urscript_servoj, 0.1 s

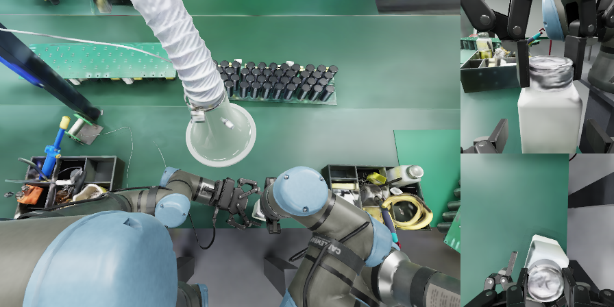R joints -33 -61 -142 -66 90 146, 252 -110 130, -1 -1 -100, -100 -1 1, 42. L joints -86 -109 -145 -67 25 142, 252 -110 62, -27 -93 -24, -96 28 0, 88. Camera 189 -1 790, 32 0 -95, 0 -100 0
servoj([-0.5839, -1.0617, -2.4870, -1.1435, 1.5710, 2.5478]) # right
rq_move(133) # right
servoj([-1.4974, -1.8955, -2.5261, -1.1620, 0.4292, 2.4851]) # left
rq_move(0) # left

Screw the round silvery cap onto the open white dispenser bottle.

servoj([-0.5874, -1.0599, -2.4871, -1.1447, 1.5719, 2.5443]) # right
rq_move(250) # right
servoj([-1.4978, -1.8953, -2.5269, -1.1592, 0.4286, 2.4819]) # left
rq_move(1) # left
